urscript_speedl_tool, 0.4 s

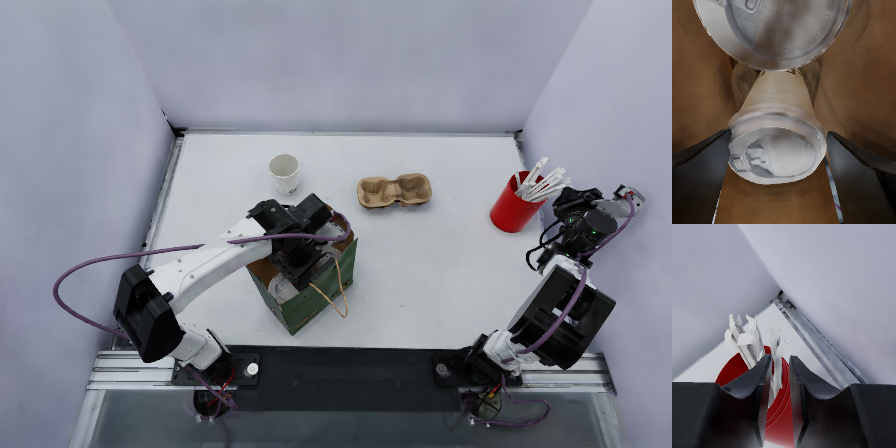R 560 755 543, 44 4 90, 77 49 -40, 16. L -94 815 345, 16 98 8, 67 -5 -74, 80. Camera 965, 0 86 52, 100 1 0

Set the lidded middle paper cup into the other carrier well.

speedl(in_tool([0.000, 0.000, 0.000, 0.00, 0.00, 0.00]), a=5) # right
rq_move(212) # right
speedl(in_tool([-0.004, -0.013, 0.009, 0.00, 0.00, 0.00]), a=5) # left
rq_move(43) # left
